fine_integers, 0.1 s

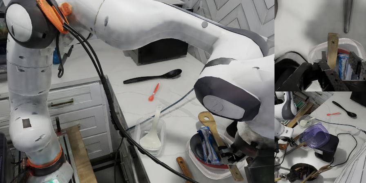R 492 -401 137, 22 14 -97, -90 41 -15, 44. Camera 118 -554 592, 35 74 -58, 90 -44 -2
49242,-40083,13691,-15710,24121,-105,4372

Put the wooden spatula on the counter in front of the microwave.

49323,-40035,13372,-15715,24121,-99,4434
